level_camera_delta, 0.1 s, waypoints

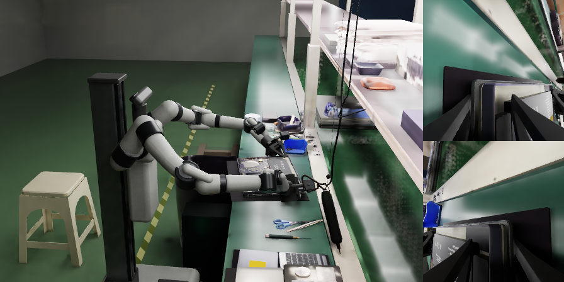R 340 804 1639, 59 43 69, 6 83 -56, 39. L 335 804 1972, 61 44 -66, -3 -82 -58, 39. Base. Camera 832, 0 34 94, 100 0 0

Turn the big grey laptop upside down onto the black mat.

R502502496500501501461 L502500496500501499461 B500500500
